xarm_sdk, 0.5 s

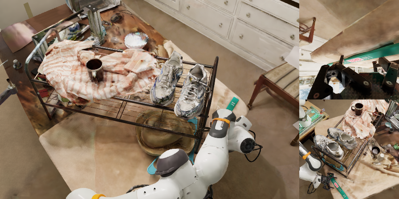R 803 -263 15, 68 38 -63, -47 88 3, 89. Camera -111 -265 1245, 57 26 -78, 42 -91 0
arm.set_servo_cartesian([803.4, -262.8, 14.7, 177.5, 51.1, -154.2])
arm.set_gripper_position(850)

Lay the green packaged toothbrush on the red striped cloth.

arm.set_servo_cartesian([806.8, -264.9, 12.7, 178.5, 50.9, -153.5])
